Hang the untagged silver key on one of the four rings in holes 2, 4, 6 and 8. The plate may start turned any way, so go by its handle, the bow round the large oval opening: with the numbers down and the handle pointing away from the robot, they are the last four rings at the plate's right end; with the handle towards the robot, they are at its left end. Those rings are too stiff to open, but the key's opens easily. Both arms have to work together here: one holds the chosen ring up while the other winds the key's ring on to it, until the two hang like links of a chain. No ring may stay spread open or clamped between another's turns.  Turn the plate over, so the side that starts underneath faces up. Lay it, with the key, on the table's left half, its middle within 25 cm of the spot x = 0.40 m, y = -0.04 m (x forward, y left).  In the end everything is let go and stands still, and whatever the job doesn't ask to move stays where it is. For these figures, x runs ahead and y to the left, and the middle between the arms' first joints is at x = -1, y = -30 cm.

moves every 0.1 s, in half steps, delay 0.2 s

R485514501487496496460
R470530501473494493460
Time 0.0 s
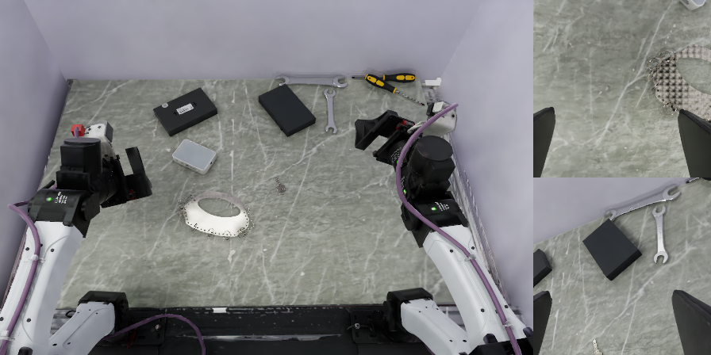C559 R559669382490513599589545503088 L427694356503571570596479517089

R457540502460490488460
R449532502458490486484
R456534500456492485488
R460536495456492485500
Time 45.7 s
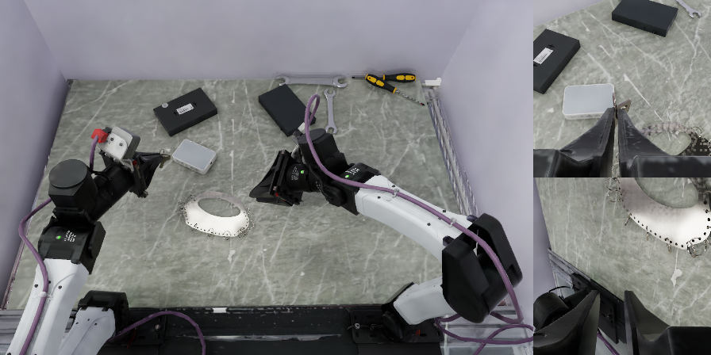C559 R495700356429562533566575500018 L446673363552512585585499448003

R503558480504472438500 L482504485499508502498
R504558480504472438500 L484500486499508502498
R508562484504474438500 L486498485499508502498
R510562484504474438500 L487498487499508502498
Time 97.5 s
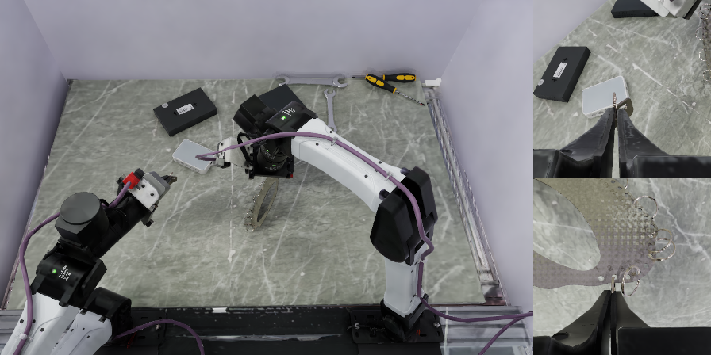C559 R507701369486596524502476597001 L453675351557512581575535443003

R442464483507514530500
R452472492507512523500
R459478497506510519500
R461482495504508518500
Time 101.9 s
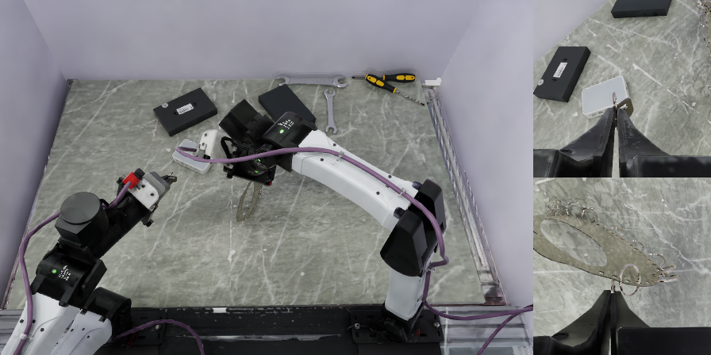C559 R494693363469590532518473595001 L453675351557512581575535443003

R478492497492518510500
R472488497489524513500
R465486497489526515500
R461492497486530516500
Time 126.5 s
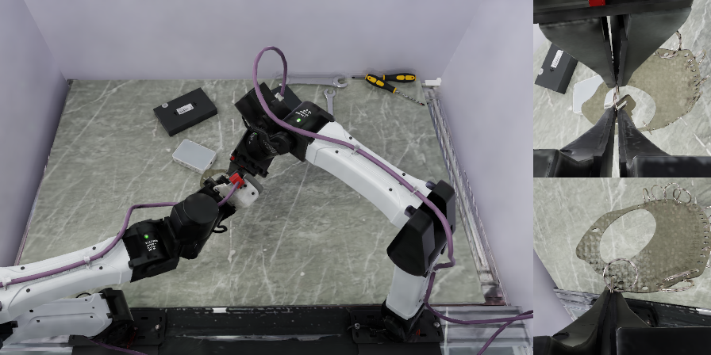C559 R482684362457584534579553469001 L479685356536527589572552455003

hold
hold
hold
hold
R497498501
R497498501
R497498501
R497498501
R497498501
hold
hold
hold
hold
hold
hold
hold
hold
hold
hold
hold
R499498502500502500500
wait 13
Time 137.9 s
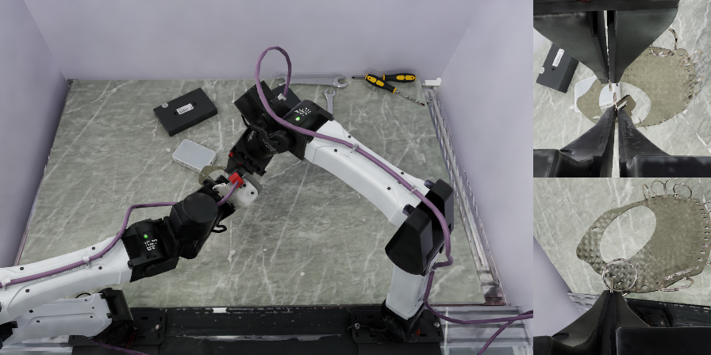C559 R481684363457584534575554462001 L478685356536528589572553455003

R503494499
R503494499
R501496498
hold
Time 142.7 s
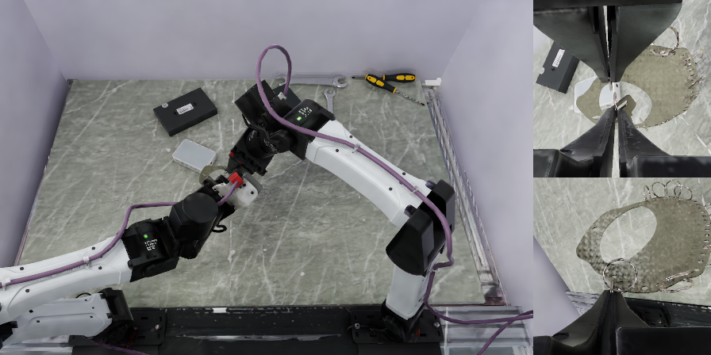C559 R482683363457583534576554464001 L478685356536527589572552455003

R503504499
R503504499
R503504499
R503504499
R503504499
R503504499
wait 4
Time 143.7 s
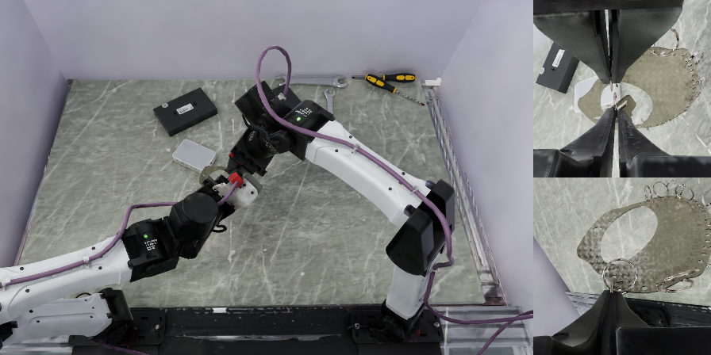C559 R482684363457583534576554463001 L479685356536527589572552455003

hold
hold
hold
R503500499501498498500
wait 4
R501500498503496499500
hold
R503500499503494497500
R503500499503494497500
hold
hold
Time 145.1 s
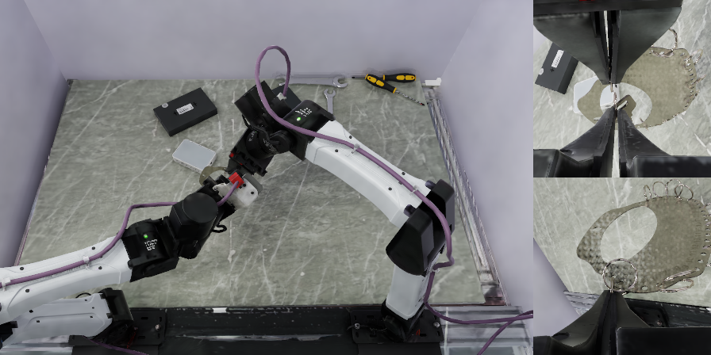C559 R482684363457583534576554465001 L479685356536527589572552455003

hold
hold
hold
hold
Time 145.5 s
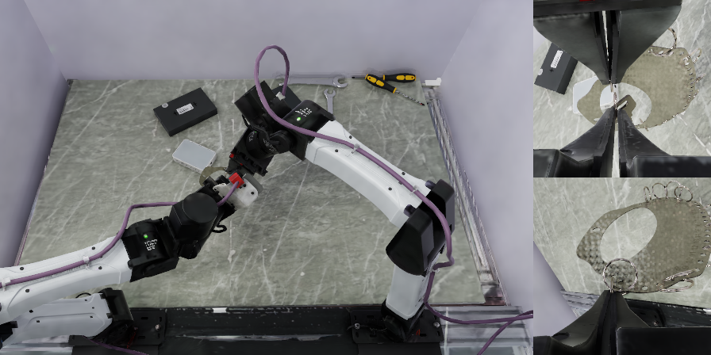C559 R482684363457583534577554466001 L479685355536528589572552454003

R503500499501498498500
hold
R503500499503496497500
hold
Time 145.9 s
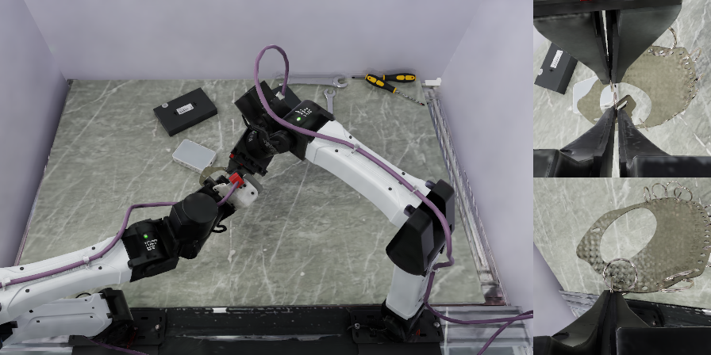C559 R482684363457583534578554467001 L479685355536528589572552454003

hold
hold
hold
R495494503
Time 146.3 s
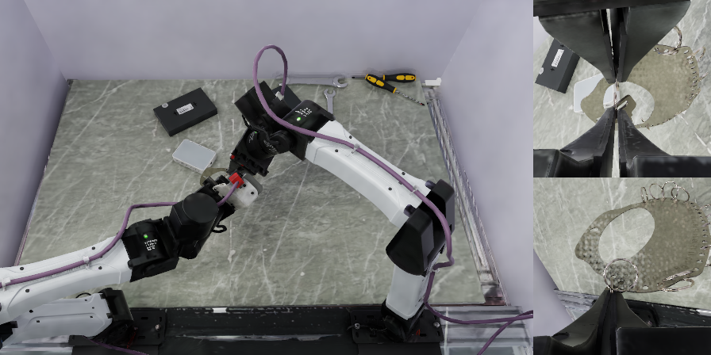C559 R483684362457584534579553469001 L479685356536528589572552455003

R495494503
R495494503
R495494503
R495494503
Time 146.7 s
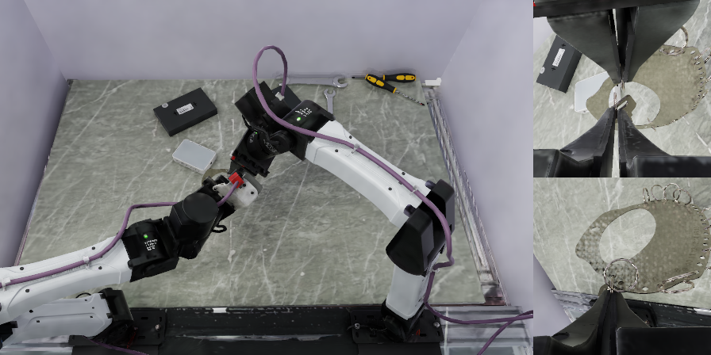C559 R483684362458584533579552469001 L478685356535528589572553455003

R495494503
R495494503
R495494503
R497494503
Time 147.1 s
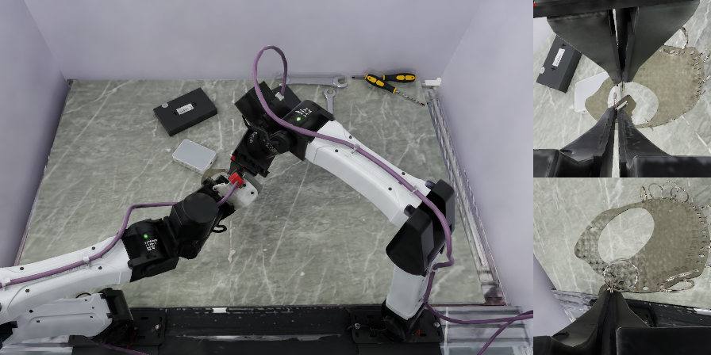C559 R483684362458584533579552469001 L478685356535528589572553455003

R497496503
R499496504
hold
hold
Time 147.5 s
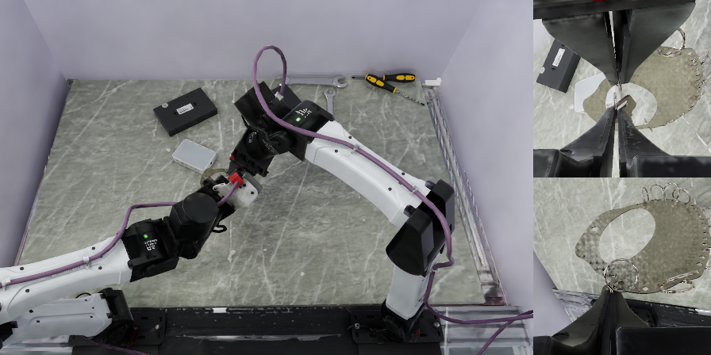C559 R482684362457584534579553469001 L478685356535528589572553455003

hold
R499498502497504501500
R499498502497506503500
R499498502495508503500
R499500502494510504500
R500500500495508503500
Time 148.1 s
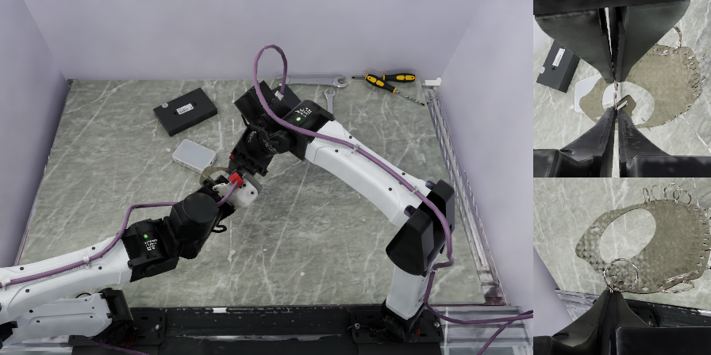C559 R482684363457583534578554469001 L478685356535528589572553455003

R500502500495506503500
hold
hold
hold
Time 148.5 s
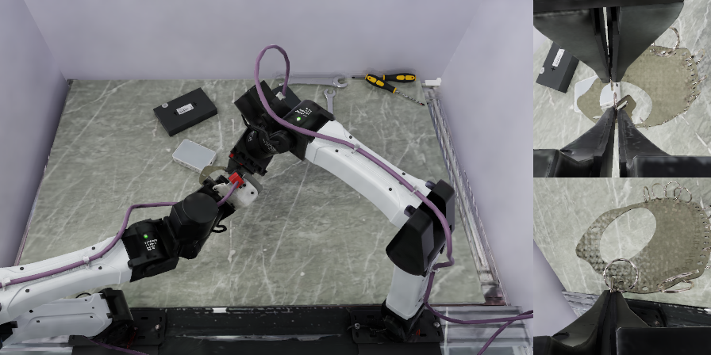C559 R482683363457583534577554466001 L478685356536528589572552455003

hold
hold
hold
hold
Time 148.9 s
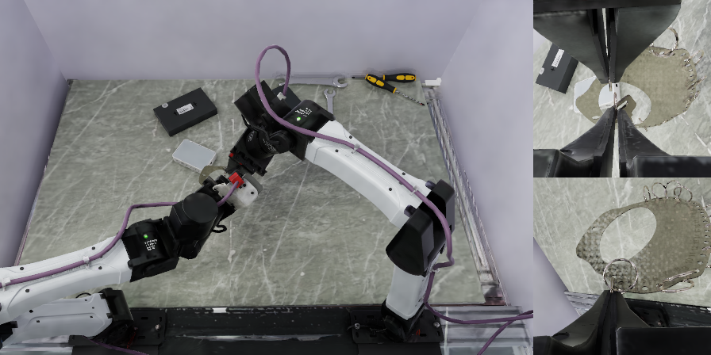C559 R482683363457583534576554464001 L479685356536528589572552455003

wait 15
R501502498501496498500
R503504499503494497500
R503504497504492495500
R503504497504490495500
R503504497504492495500
R503504499503494497500
R503502499503494497500
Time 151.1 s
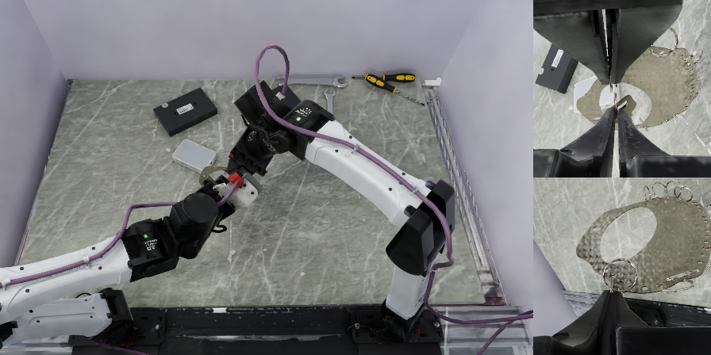C559 R482683363457583534577554466001 L479685356536528589572552455003

R504504499
R503504499
R503504499
R503502499
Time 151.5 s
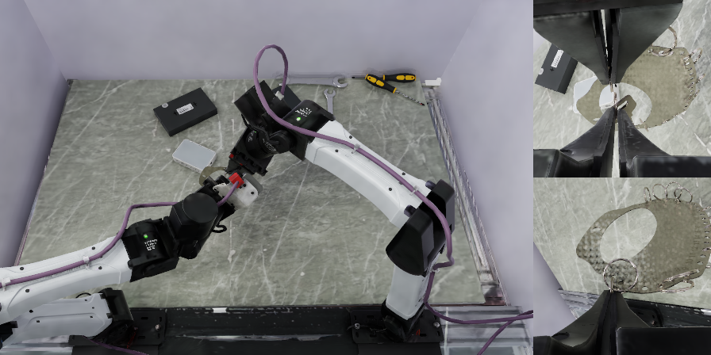C559 R482683363456583534578554468001 L479685356536528589572552455003

R504502499
R503504499
R503504499
R503502497
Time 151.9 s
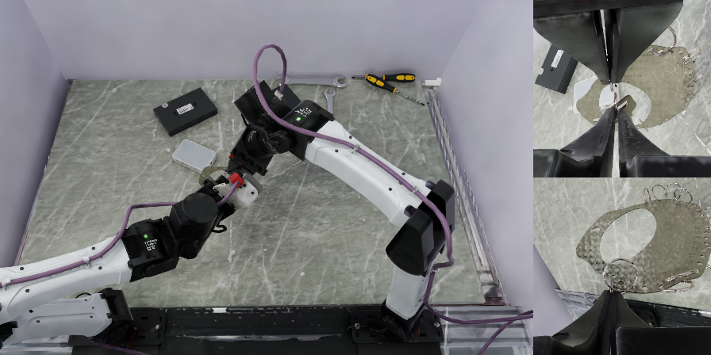C559 R482683363456583535579554470001 L479685356536528589572552455003

R503502499
R503502497
R503502497
R503502497
R503502499
R503502499
R503502499
hold
R503502497
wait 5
R503500499498502499500
R502500501496506501500
R504500501496508501500
R503500503495508503500
R502500501496506501500
R502498501497506501500
hold
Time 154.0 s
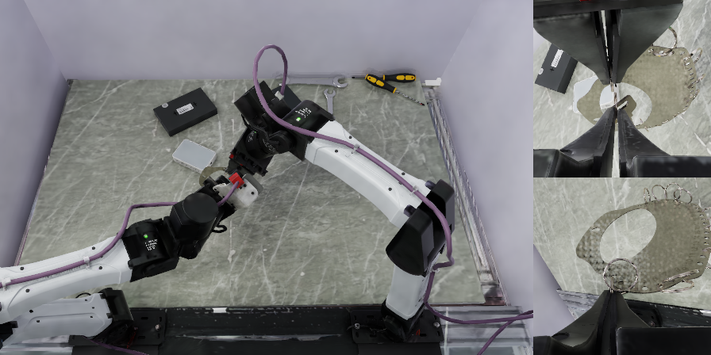C559 R482684363457583534578554468001 L479685356536528589572552454003

R497496503
R488486511504504508500
R485482512505502510500 L504500499
R485482512506502508500 L504500499
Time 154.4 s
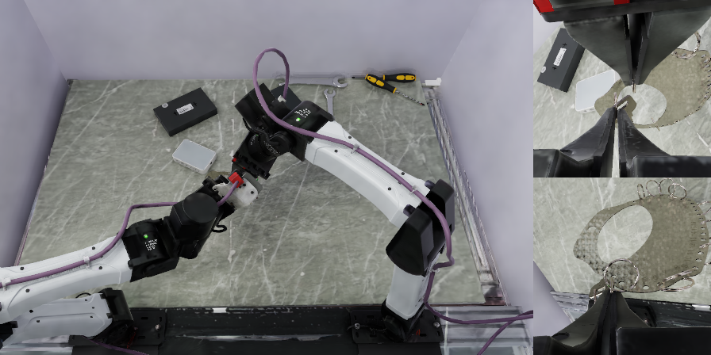C559 R484686361460586532579550465001 L478685356535527590572553456003

R486484510506500508500
R488484511506500506500 L503502499
R491486508504500506500 L503502499
R494490504
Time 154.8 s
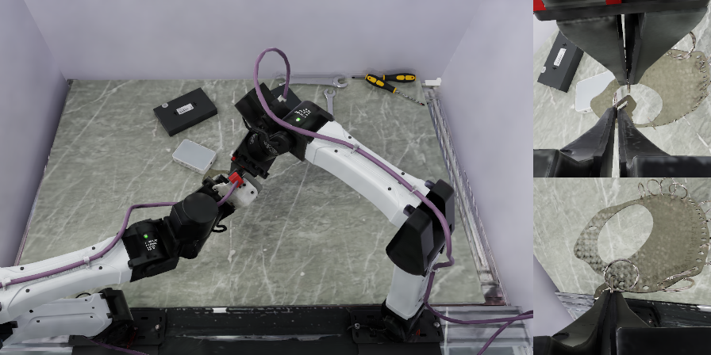C559 R483685362459585533578552465001 L478685356535527590573553456003

R497490503
R497492501
R499494502
R500494500
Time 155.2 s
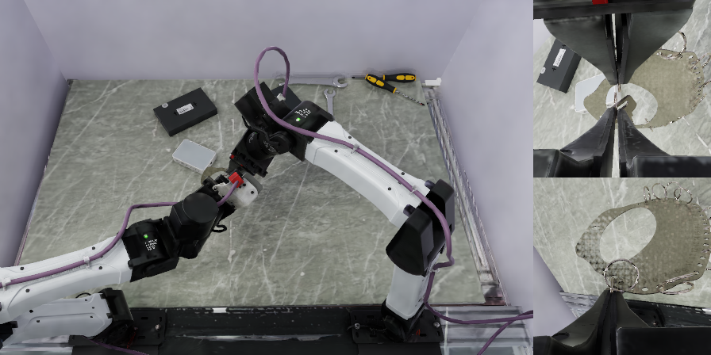C559 R482684363457584534577553465001 L478685356535527589573552455003

R500496500
R500496500
R500496500
R500496500
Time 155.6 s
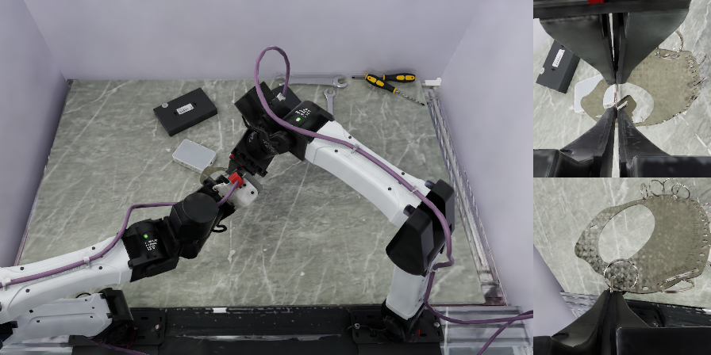C559 R482684363457584534577553465001 L479685356536527589572552455003

hold
hold
hold
hold
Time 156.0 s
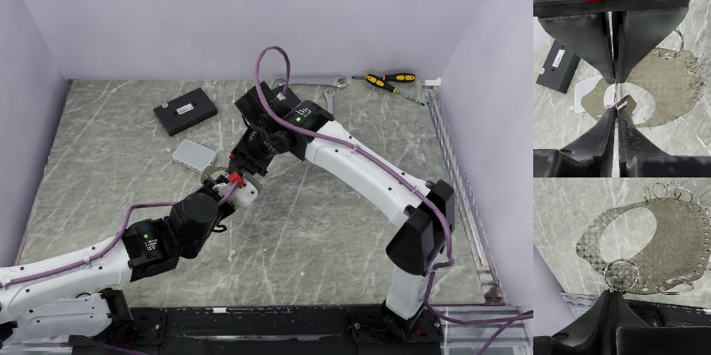C559 R482684363457584534577553465001 L479685356536527589572552455003

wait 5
L500502500498500499498
L501502498497500497498
L501504498497498495498
L503504497496498492498
L503504499496498492498
L501504498496498494498
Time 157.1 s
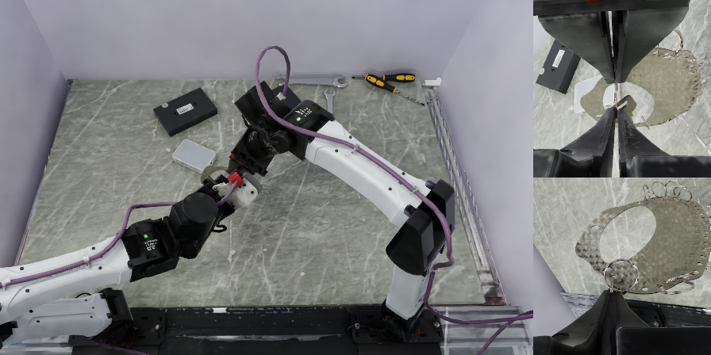C559 R482684363457584534577553465001 L479685356536527589573552455003

hold
hold
hold
hold
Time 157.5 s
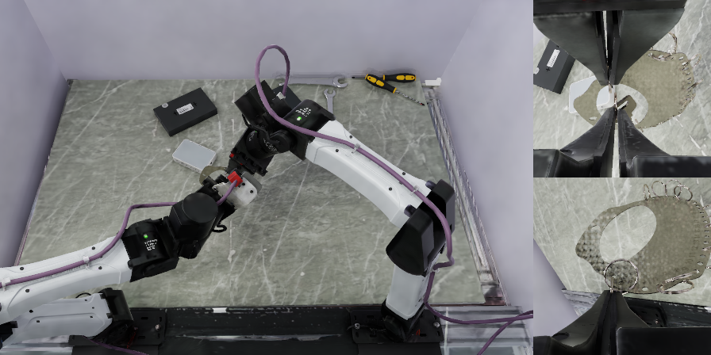C559 R482683363456583534577554466001 L479685355537527589574549454003

R502504501
hold
hold
hold
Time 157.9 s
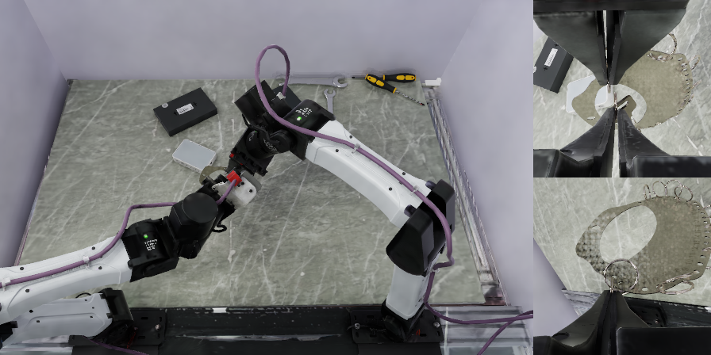C559 R482683363456583534577554466001 L479685355536527589575548454003

hold
R502504501
R502504501
R502504501
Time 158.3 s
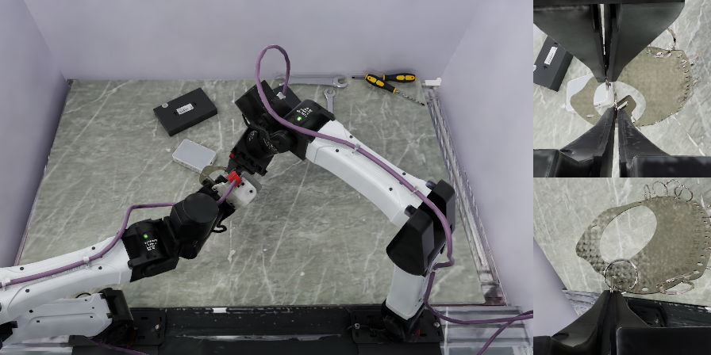C559 R482683363456583534577554466001 L479685355536528589574549454003

R502504501 L499496502
R502504501 L499496502
R502504501
R502504501
L502496501
hold
hold
L499496502
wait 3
L500496500501500503498
L499498502503502505498
L497498501504502508498
L497500501503502509498
L498500499504502508498
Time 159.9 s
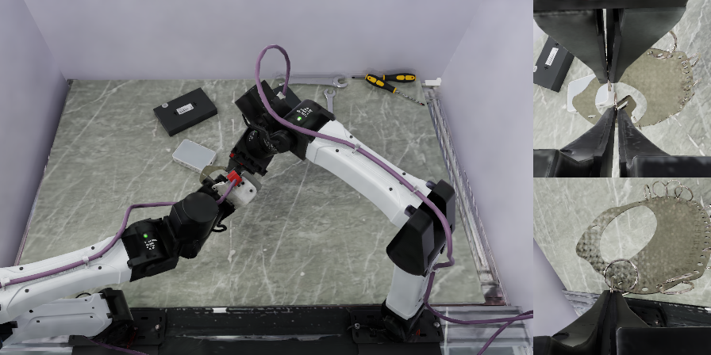C559 R482683363456583534577554466001 L479685355536528589574549454003

L497502501
hold
hold
hold
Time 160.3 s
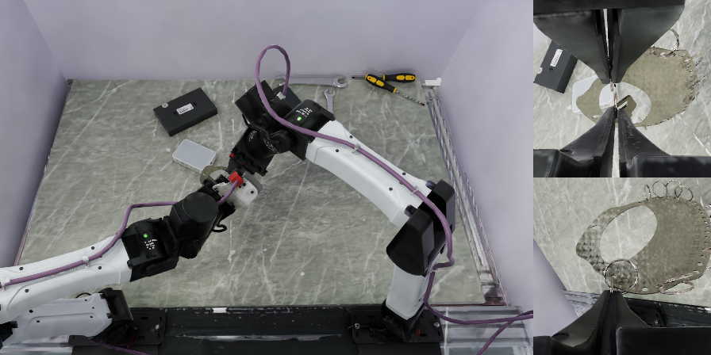C559 R482683363456583534577554466001 L479685355536528589573552454003

hold
L499502502501500503498
L499502502503502505498
hold
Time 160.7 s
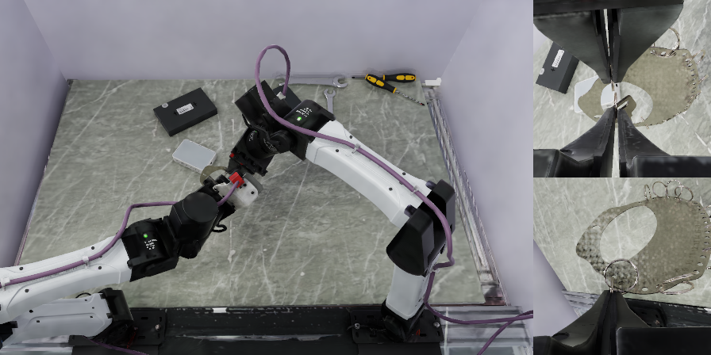C559 R482683363457583534577554466001 L479685356536528589572553454003

hold
hold
hold
hold
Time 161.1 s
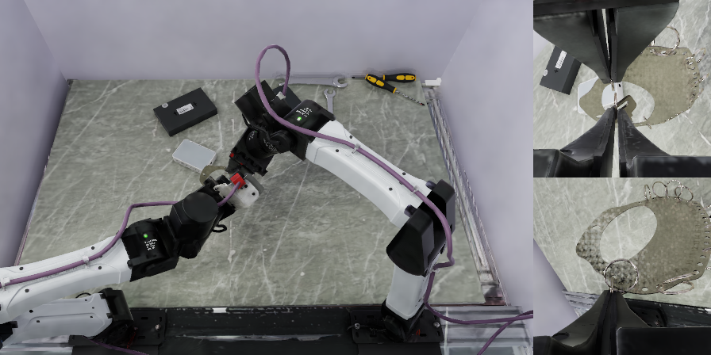C559 R482683363456583534577554466001 L478685356536528589570555454003

L500502500
L500502500500500500498
L500502500501502503498
hold
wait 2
